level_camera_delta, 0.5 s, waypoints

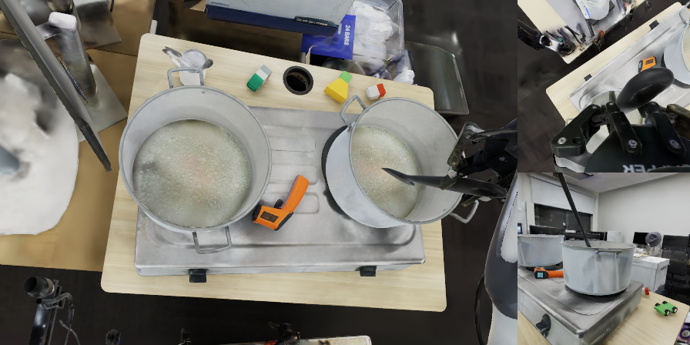R 407 467 121, -13 95 -27, -81 5 59, 34. Camera 983, 23 94 26, 97 -23 0

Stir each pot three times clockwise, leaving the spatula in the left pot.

R501498501502500499466
